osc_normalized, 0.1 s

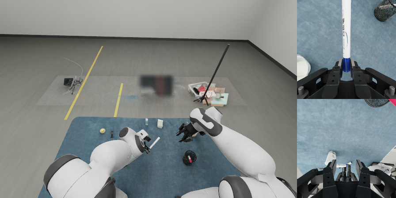R 378 -181 260, -14 55 -82, -98 -21 2, 41. L 322 42 144, 8 -46 -89, -75 -61 24, 15. Camera -81 51 1124, 69 1 -72, 5 -100 3

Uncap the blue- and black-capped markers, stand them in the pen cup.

[0.017, 0.018, -0.013, 0.046, 0.003, 0.015, 0.06, 0.028, -0.065, -0.008, -0.047, -0.075, -0.071, 1.00]
